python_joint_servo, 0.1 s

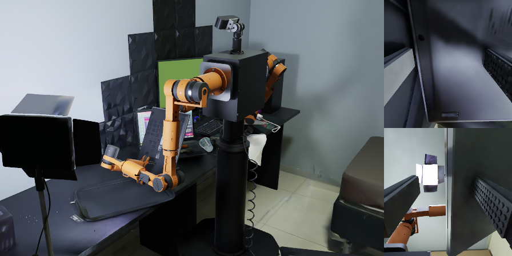R joints 123 -74 -118 -89 108 65 25, 351 34 332, -2 100 -3, -1 -3 -100, 60. L joints -87 -80 91 -98 -73 90 -6, 353 202 47, 0 -89 -45, 1 -45 89, 73. Camera -800 1445 897, 55 -76 -34, -81 -59 0
right.servo_j([2.152, -1.284, -2.057, -1.560, 1.883, 1.140, 0.439])
right.gripper.move(0.060)
left.servo_j([-1.513, -1.390, 1.592, -1.718, -1.280, 1.569, -0.101])
left.gripper.move(0.073)

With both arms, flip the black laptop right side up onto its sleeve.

right.servo_j([2.168, -1.338, -2.078, -1.647, 1.723, 1.055, 0.594])
left.servo_j([-1.517, -1.375, 1.590, -1.727, -1.278, 1.580, -0.127])
